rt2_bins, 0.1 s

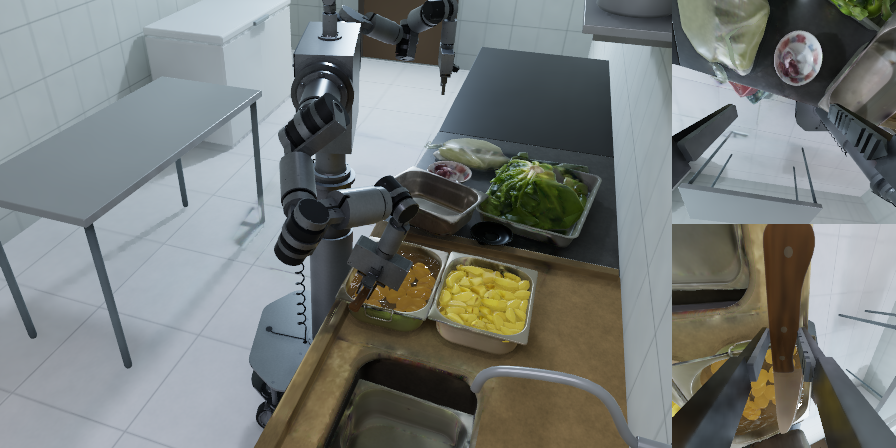R 167 -546 199, -31 8 -95, -90 28 32, 23. L 399 436 389, 0 0 -100, 0 -100 0, 78. Base. Camera 209 -1727 1222, -8 82 -56, 100 10 0

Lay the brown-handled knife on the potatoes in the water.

0 137 145 124 127 128 126 255 128 128 128 128 128 128 1 128 128 128
